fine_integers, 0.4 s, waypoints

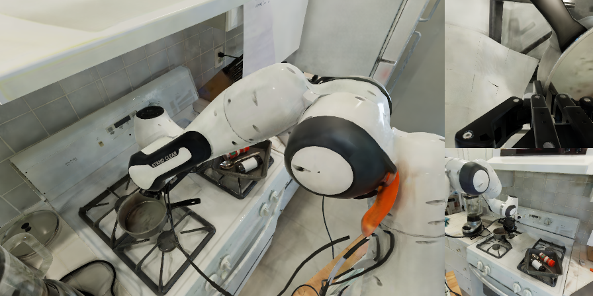R 588 271 92, 3 14 -99, -42 90 11, 5. Camera 75 339 786, 59 -38 -71, -55 -83 -1
58786,27122,9185,-6596,30041,1939,470

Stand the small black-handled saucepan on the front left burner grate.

52497,24931,9081,-6679,30028,2245,0
